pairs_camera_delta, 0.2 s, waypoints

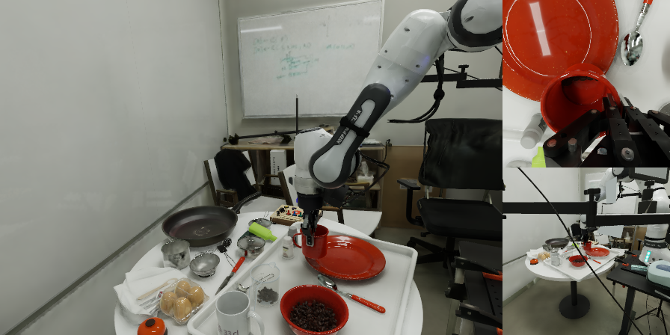R 182 225 886, 7 96 26, -44 26 -86, 8. Camera 583, -5 -96 -27

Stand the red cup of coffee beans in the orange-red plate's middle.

position x=+49 y=-10 z=+6 rotation rx=+0.5 ry=-0.1 rz=+1.0 grip=-8
